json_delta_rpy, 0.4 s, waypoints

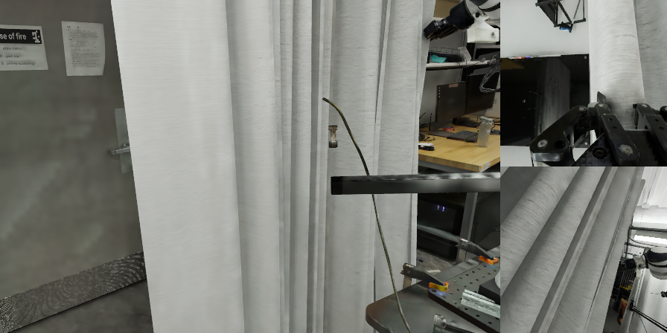R 532 -252 578, 86 6 -50, -6 100 0, 27. Camera -302 865 548, 83 -47 -30, -50 -87 0

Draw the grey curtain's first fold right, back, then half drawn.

{"arm": {"position": {"x": -12.6, "y": -1.0, "z": 8.3}, "rotation": {"roll": -0.3, "pitch": 0.0, "yaw": 0.5}, "grip": 0.79}}
